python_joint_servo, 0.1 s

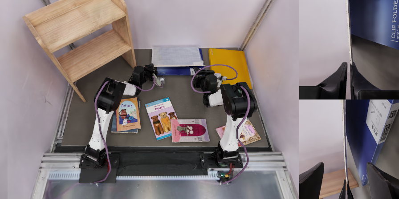R joints 7 113 43 55 4 92, 496 -225 80, 96 4 -28, -28 1 -96, 59. L joints -25 137 79 45 15 84, 573 32 64, 75 -62 -22, -27 2 -96, 3. Camera -166 12 954, 48 4 -87, 0 -100 -4
right.servo_j([0.116, 1.981, 0.750, 0.960, 0.077, 1.609])
right.gripper.move(0.059)
left.servo_j([-0.430, 2.384, 1.378, 0.788, 0.254, 1.472])
left.gripper.move(0.003)

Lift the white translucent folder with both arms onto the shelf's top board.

right.gripper.move(0.060)
left.servo_j([-0.425, 2.370, 1.368, 0.770, 0.255, 1.478])
left.gripper.move(0.000)
